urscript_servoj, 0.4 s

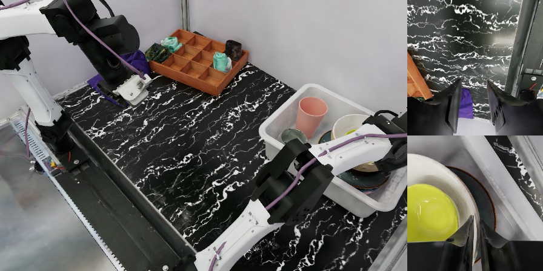R joints -14 135 125 -39 1 19, 576 -443 130, 63 -18 -75, -48 -85 -20, 5. L joints -59 82 96 -82 -1 32, 160 85 270, 22 -32 -92, -97 -3 -22, 33. Camera -109 -472 823, 45 48 -76, 73 -68 0
servoj([-0.2433, 2.3540, 2.1867, -0.6888, 0.0182, 0.3331]) # right
rq_move(239) # right
servoj([-1.0228, 1.4387, 1.6806, -1.4234, -0.0241, 0.5556]) # left
rq_move(156) # left

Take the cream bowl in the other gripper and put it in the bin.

servoj([-0.2511, 2.3792, 2.1602, -0.6319, 0.0591, 0.3441]) # right
rq_move(255) # right
servoj([-1.0228, 1.4388, 1.6846, -1.4235, -0.0241, 0.5556]) # left
rq_move(157) # left
